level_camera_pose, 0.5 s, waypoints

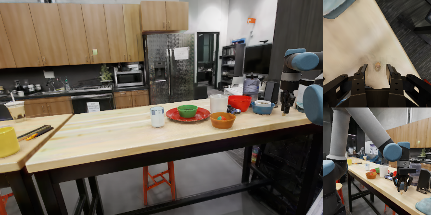R 648 289 803, 0 100 0, -35 0 -94, 34. Camera 327, -2 29 96, 100 6 0
R662572451500600500465500406034

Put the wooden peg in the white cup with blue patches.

R662572451500600500465500406000
